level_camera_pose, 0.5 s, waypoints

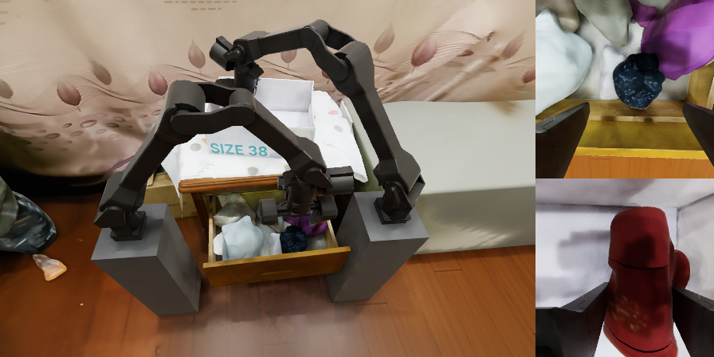R -72 521 705, -10 95 29, 13 -28 95, 46. L 74 629 371, -4 100 2, 99 4 12, 86. Camera 810, 0 77 64, 100 -1 0
R482630426490595529513472595046 L519657343496600502599504512086

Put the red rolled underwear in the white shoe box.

R482631426490595529513472595061 L522669343496600500599504512086
